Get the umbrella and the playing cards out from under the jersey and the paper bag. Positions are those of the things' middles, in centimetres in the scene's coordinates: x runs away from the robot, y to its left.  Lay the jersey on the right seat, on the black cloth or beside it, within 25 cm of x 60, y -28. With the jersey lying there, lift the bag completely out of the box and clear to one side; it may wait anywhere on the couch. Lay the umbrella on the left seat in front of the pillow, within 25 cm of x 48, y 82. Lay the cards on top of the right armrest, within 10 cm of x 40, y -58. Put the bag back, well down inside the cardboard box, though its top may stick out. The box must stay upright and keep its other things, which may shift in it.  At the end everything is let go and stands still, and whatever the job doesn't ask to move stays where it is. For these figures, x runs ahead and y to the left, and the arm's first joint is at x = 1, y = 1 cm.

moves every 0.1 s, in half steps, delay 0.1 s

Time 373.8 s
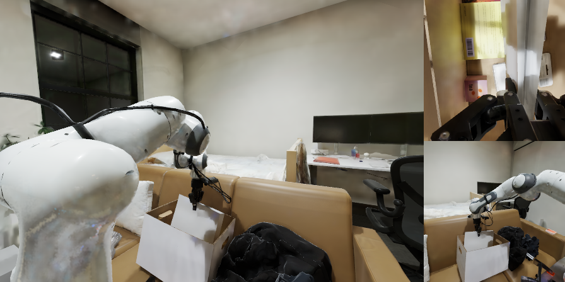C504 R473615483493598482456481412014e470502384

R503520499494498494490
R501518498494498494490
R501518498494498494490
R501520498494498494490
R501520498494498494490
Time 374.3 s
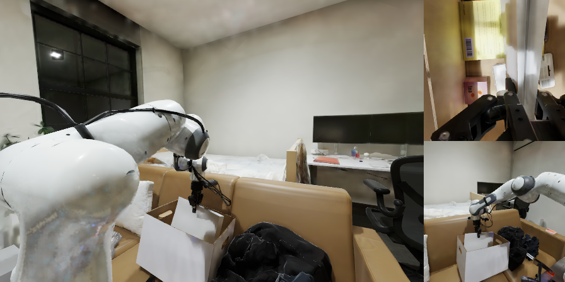C504 R472619482492598482456480412014e469505385

R503520499496498495490
R503514499497500493490
R504510500497500493490
R505506503497500493490
R504504505497500493490
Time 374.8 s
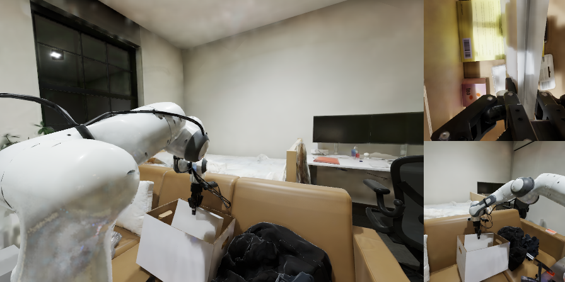C504 R472621482492598481456480412014e469506385

R504504505497500493490
R503504502497500493490
R502504501496500495490
hold
hold
R502498497
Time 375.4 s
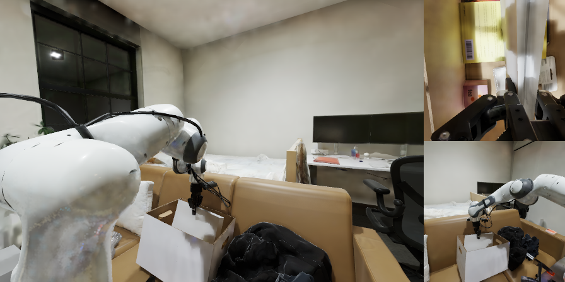C504 R472622483495598480457480412014e467508386

R502498497
hold
hold
hold
hold
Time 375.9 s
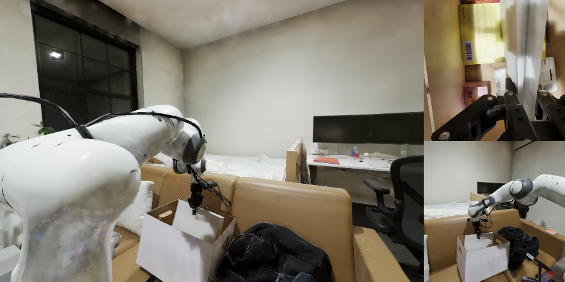C504 R472621483495598480456480413014e467508386

R499498497500500500523
R500496500500500500523
R500494500500500500540
R500492500500498500540
R498484499500498500540
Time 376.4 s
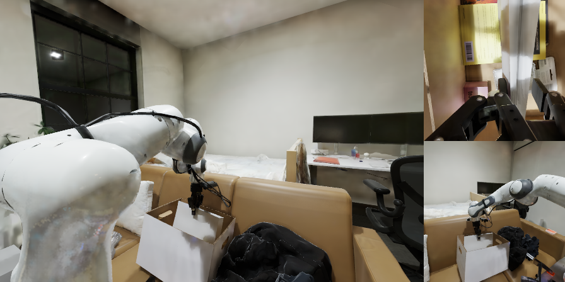C504 R472621483495598480456480413036e467508386

R498476499500498500540
R496442495500498500535
R493408493500498500526
R477374476499498502517
R459352456499500502508
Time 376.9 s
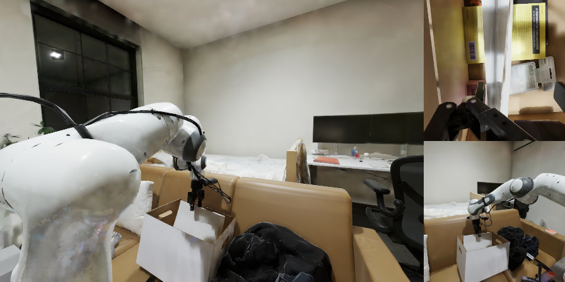C504 R473615484496598481456481412081e467504385

R444346438
R440348423
R446376420
R454402422495500504500
R469444436
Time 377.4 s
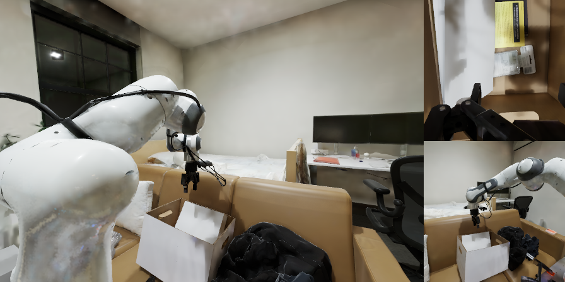C504 R465589481497598481456482412085e466485380

R479474450
R486492461
R486500470499500506500
R486498477500500507500
R487496483
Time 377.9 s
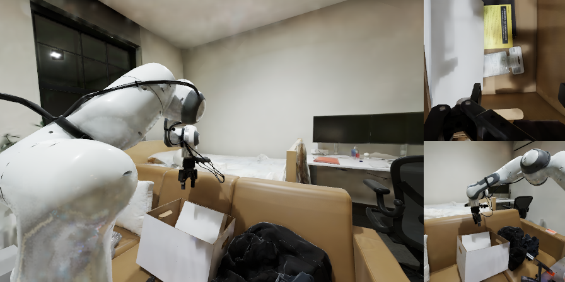C504 R463584475497598479456480413085e466477376

R490498489
R494500494
R497502498
R497504501
R501504503
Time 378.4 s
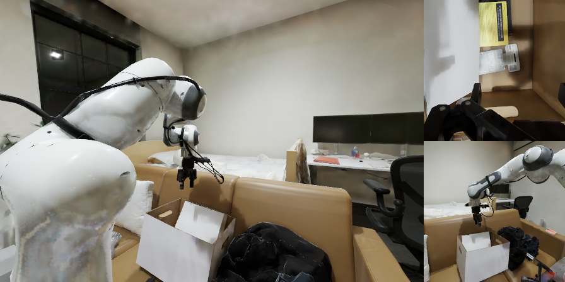C504 R462583473495598480456480413085e467474374

R502502504
R502500504
R501500506
R500500504
R500500504
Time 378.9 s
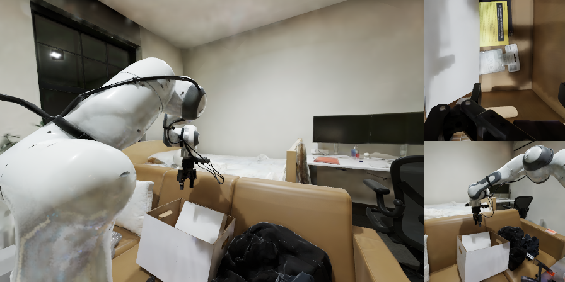C504 R462584473495598480456480412085e467474374

R500500504
R500500504
R500500504
R500500504
R500500504
R500500504
hold
hold
hold
R499504502
R499504502
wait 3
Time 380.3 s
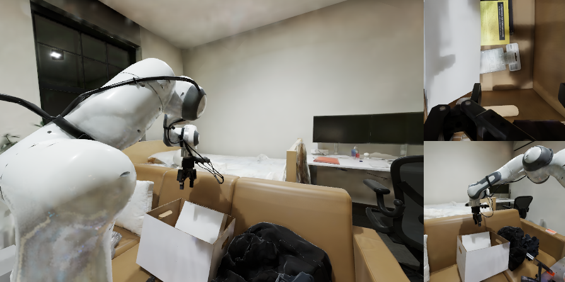C504 R462584474495598480456480412085e467475374

hold
hold
R502498497
R500498496
R500498496
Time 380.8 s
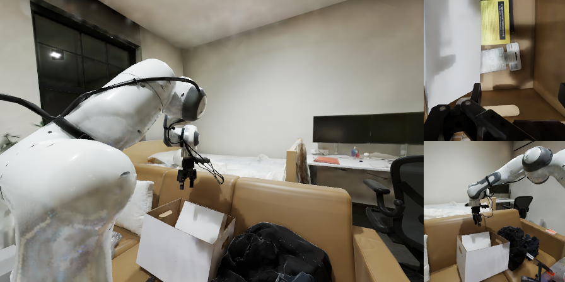C504 R462584474494598481456480412085e467475375

hold
hold
hold
hold
hold
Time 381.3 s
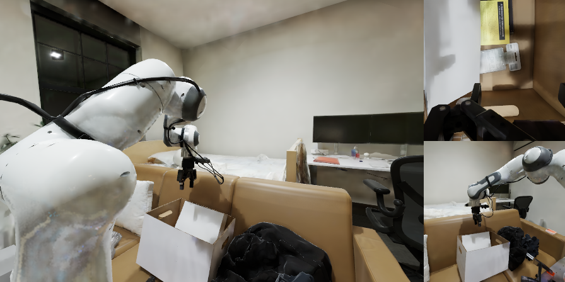C504 R462584474494598480456480412085e467475375

done
